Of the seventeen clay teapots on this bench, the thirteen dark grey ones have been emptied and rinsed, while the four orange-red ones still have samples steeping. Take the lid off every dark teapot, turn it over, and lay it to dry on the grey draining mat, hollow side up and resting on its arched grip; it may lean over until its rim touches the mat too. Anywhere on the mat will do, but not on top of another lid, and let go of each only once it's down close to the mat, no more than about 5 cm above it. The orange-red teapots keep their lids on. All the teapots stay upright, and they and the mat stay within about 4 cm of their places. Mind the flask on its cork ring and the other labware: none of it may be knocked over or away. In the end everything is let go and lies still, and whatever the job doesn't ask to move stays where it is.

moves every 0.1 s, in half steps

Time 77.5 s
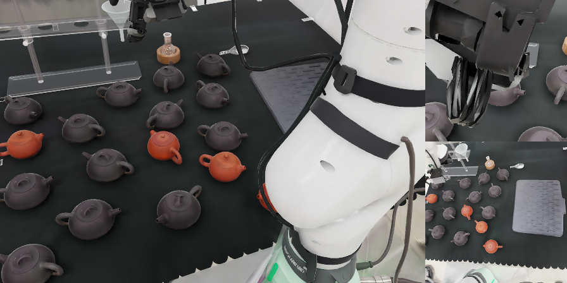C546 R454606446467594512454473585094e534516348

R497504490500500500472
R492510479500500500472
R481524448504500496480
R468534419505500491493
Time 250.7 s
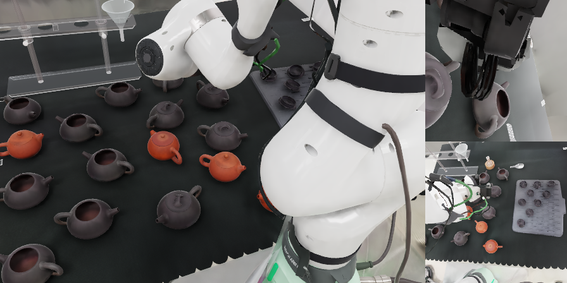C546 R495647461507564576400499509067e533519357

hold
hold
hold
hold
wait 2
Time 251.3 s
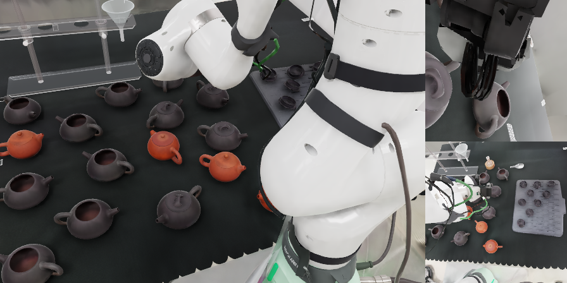C546 R495647462507564576400499510067e533519357

hold
hold
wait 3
R504506502
R511512505502498500500
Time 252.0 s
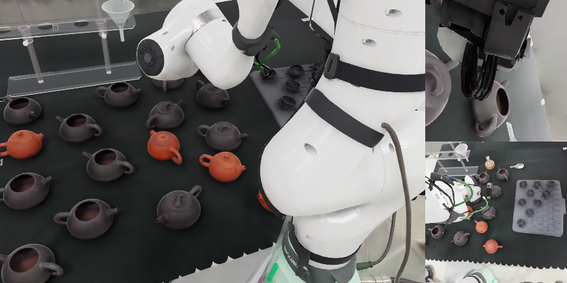C546 R495647462507564577400499509067e533519358

R528536515504496500500
R543558524506494499500
R553586531506492499500
R556604537506492499500
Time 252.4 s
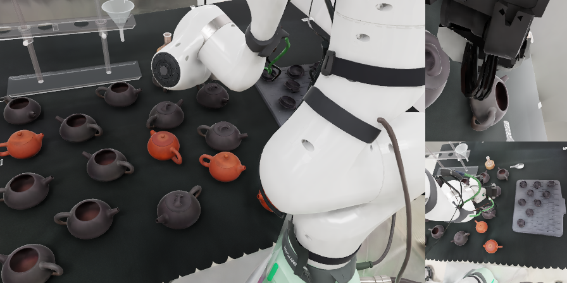C546 R500653466503561579400499504067e533522363

R544604536506496499500
R530596537
R512576535
R503560530
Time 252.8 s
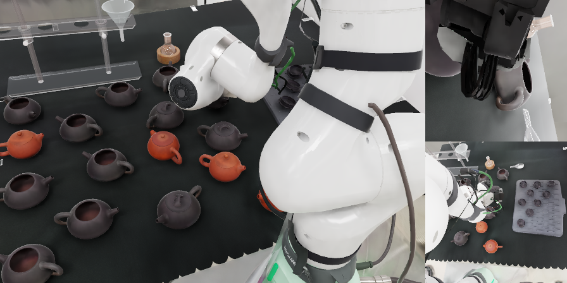C546 R505665469501560580400499503067e532528373

R500542524
R504530518
R505518512
R505510508
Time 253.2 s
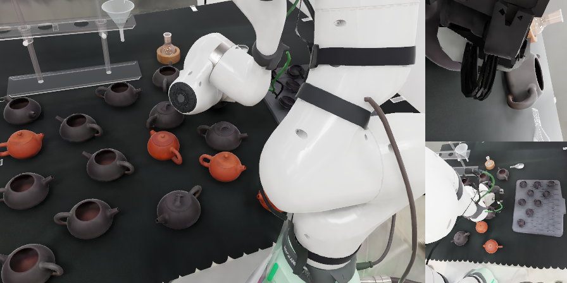C546 R505670471501560580400498503067e531531378

R505506506
R505504506
R507504505
R507504505
R504504504
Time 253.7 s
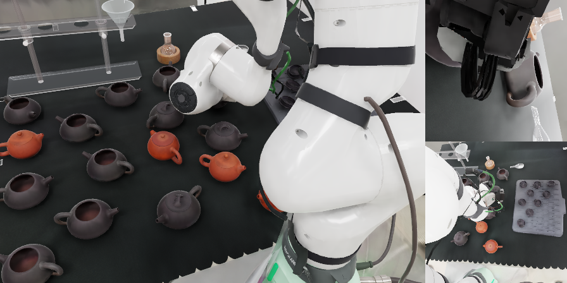C546 R505670472502559580400499503067e531532378

R500504502
R498504500
R496502500
R496500500
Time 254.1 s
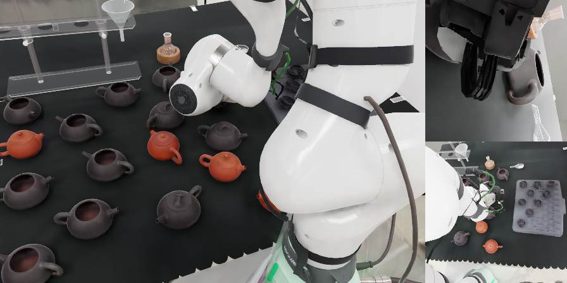C546 R506671472502559581400499503067e530532379

hold
hold
hold
hold
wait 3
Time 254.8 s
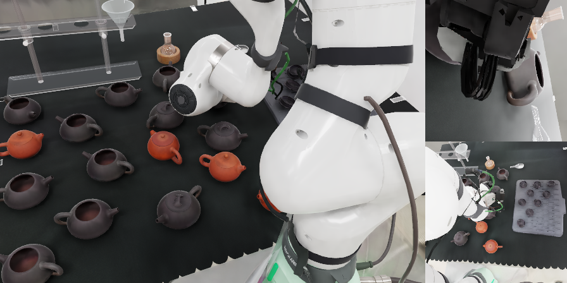C546 R505671472502559581400499503067e530532379

R500498498500498500466
R500498498500498500466
R500498498500498500474
R502498498500500500483
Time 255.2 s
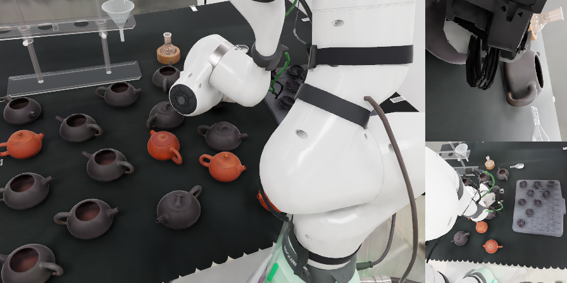C546 R505671472502559581400499503054e530532379

R502498498500500500484
R502498498500500500484
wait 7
R500490498
R500484498
R502464498
R502446498
R506428497498502502490
R512418495496504504490
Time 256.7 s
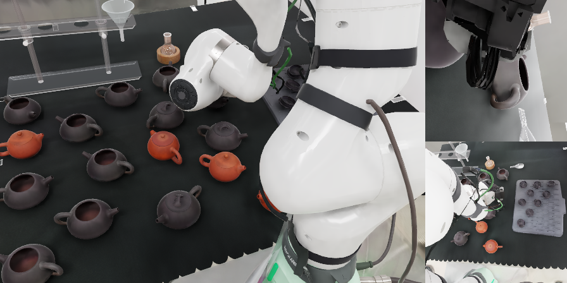C546 R505665473501557582400498502054e531529375

R525420493490512517490
R537426492487522529490
R552436493483534546490
R562444496480542556490
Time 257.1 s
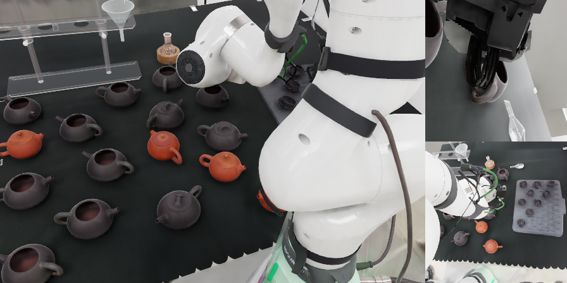C546 R510655473500561579402483513054e536523368

R572452501479550568490
R579456504480554576490
R583462508480556580490
R587468509482558580490
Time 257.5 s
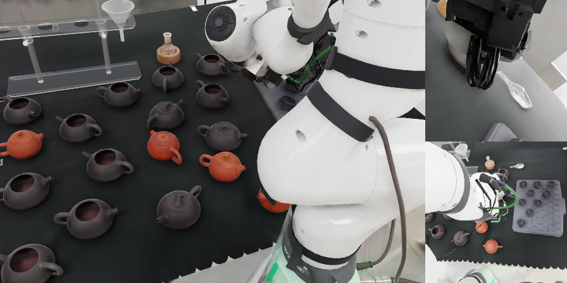C546 R520650473497568573418456537054e543520363

R584472512484554576490
R580478512485550572490
R569482511486540562490
R563486512487534554490
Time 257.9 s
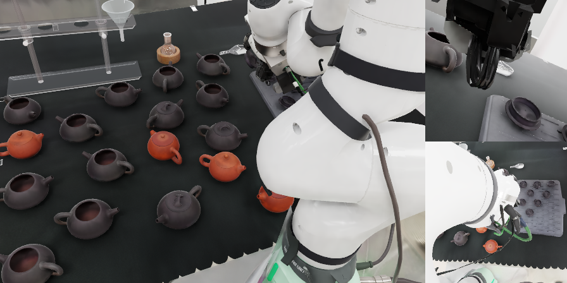C546 R535647474490572569456435562054e550520362

R553490511490528545490
R545494512492524539490
R539496510493520535490
R533498511495518533490
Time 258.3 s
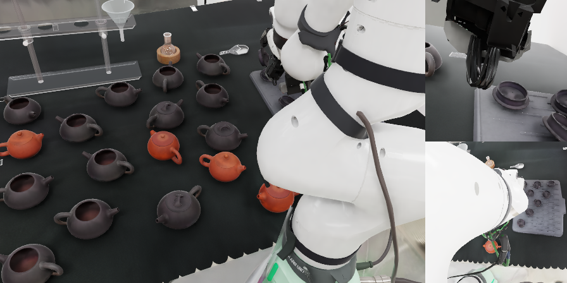C546 R543646475486573567479432570054e554520362

R535498511495516533490
R539498512495516533490
R546500514495518535490
R552500517496522537490
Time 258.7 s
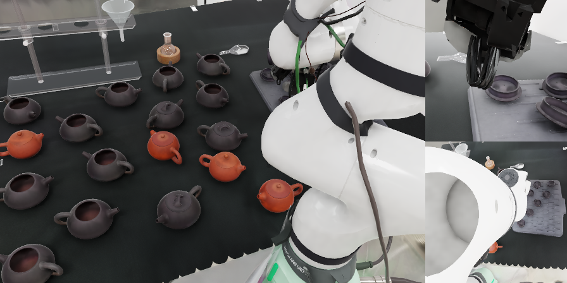C546 R548646475482573566495432573054e558520361

R564504520494526543490
R570506521491530549490
R587506527490534559490
R600504536491540569490
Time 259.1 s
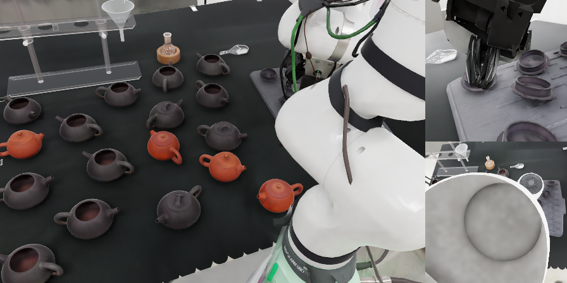C546 R561648473478573565524440576054e570522358

R615506547492546579490
R626506554492552585490
R632514557493554589490
R635518559495554591490
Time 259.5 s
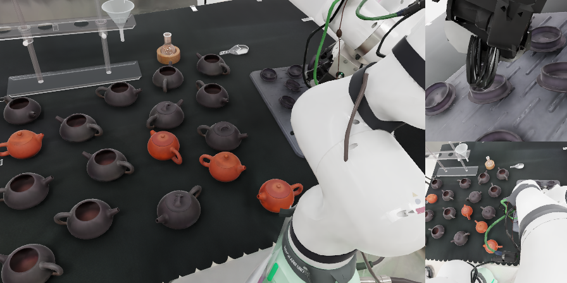C546 R581653474471570565562463569054e590530355

R627524560499550587490
R624532556500548580490
R606544554500540564490
R589550549501532552490
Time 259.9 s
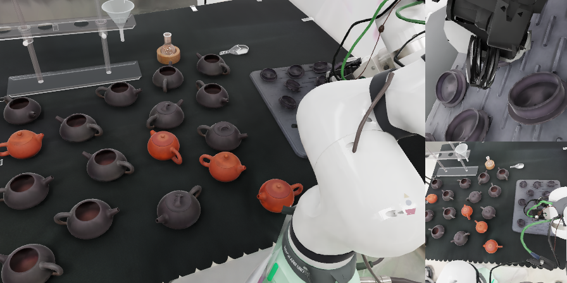C546 R599661477464563569584490553054e607544353

R563550546504522536490
R543548544506514523490
R524540542508508515490
R512532539507504509490
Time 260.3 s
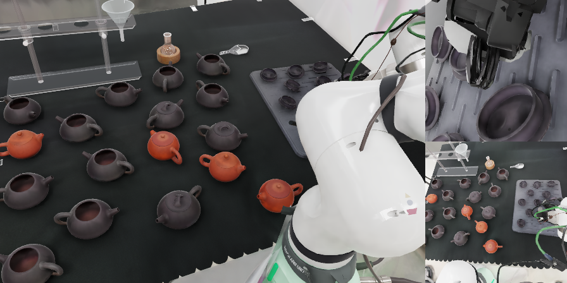C546 R606670478462560571588500547054e614554354

R508518535509502507490
R507508531509502505490
R509498529510500503490
R511494527510500503490
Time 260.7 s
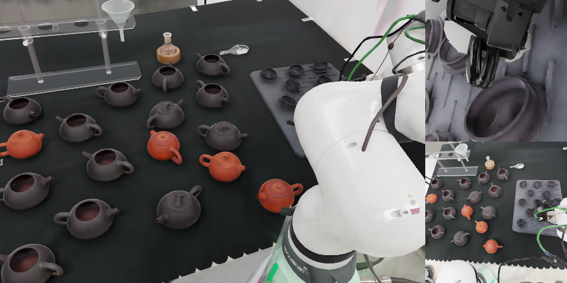C546 R605674479462560571588501547054e615557356

R511490527510500503490
R509490527510502503490
R509490525510500503490
R507490525510500503490
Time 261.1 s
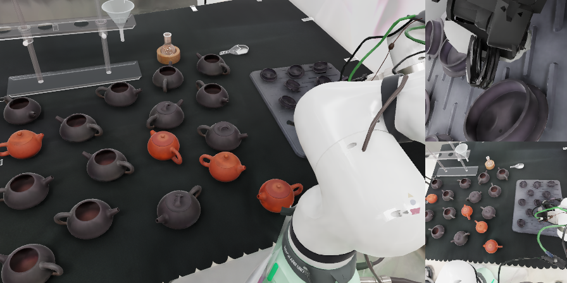C546 R606673480462559571588500548054e615558356

R506492523508502503490
R504492518506502503490
R501494512
R498494504
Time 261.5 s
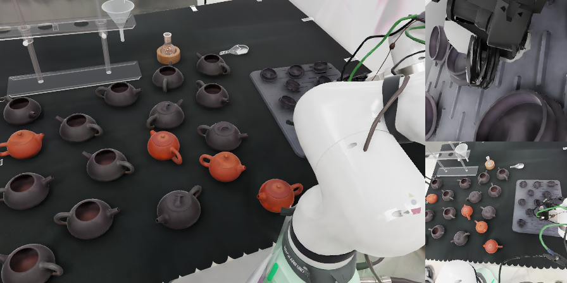C546 R607673483461556573588499547054e616560356

R498494500
R498494498
R498496498
R500496496
